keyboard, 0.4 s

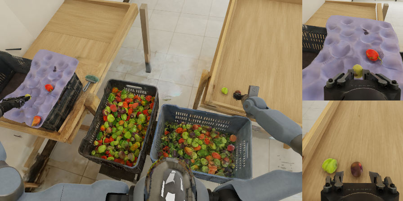R 471 1090 609, 13 75 65, 98 0 -20, 59. L -731 830 502, 12 66 74, 99 0 -17, 19. Camera 1161, -7 88 48, 100 8 0

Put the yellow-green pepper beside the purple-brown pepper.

R> r1 L> f1 x7
